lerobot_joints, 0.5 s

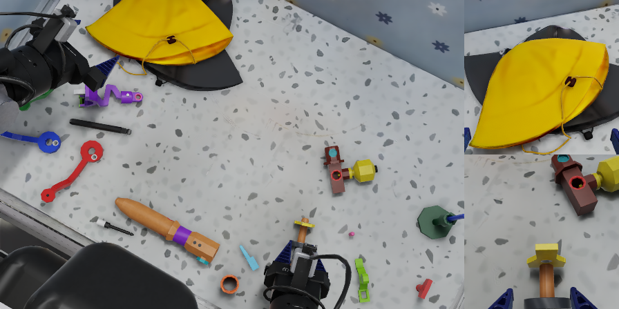R joints 31 -26 11 -139 -17 44 -92, 292 -204 102, 75 23 -62, 29 -96 0, 43. L joints -2 30 24 -127 46 74 101, 436 332 231, 79 -18 -58, -24 -97 -2, 103. Camera 191 -101 1317, 16 9 -98, 48 -87 0
{"right_j1.pos": 31.2, "right_j2.pos": -25.6, "right_j3.pos": 11.0, "right_j4.pos": -138.8, "right_j5.pos": -17.3, "right_j6.pos": 43.6, "right_j7.pos": -91.5, "right_grip.pos": 42, "left_j1.pos": -2.1, "left_j2.pos": 29.7, "left_j3.pos": 24.4, "left_j4.pos": -126.7, "left_j5.pos": 46.5, "left_j6.pos": 73.6, "left_j7.pos": 100.9, "left_grip.pos": 100}

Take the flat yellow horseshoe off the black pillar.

{"right_j1.pos": 23.4, "right_j2.pos": -23.5, "right_j3.pos": 12.0, "right_j4.pos": -130.2, "right_j5.pos": -16.9, "right_j6.pos": 43.2, "right_j7.pos": -91.9, "right_grip.pos": 41, "left_j1.pos": -2.1, "left_j2.pos": 29.7, "left_j3.pos": 24.4, "left_j4.pos": -126.7, "left_j5.pos": 46.5, "left_j6.pos": 73.6, "left_j7.pos": 100.9, "left_grip.pos": 100}
